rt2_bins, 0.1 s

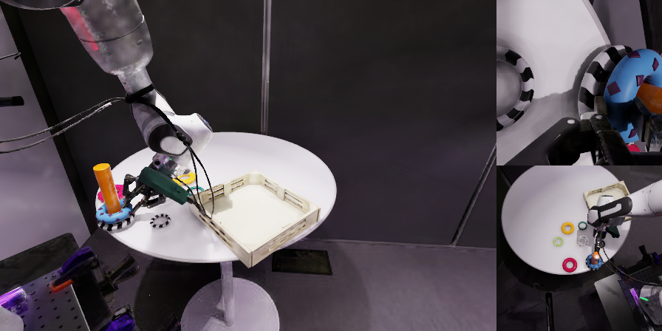R 350 201 52, -60 35 -72, -62 36 70, 27. Camera 180 -485 528, 61 63 -48, 72 -69 0

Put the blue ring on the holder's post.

0 128 128 128 128 128 128 243
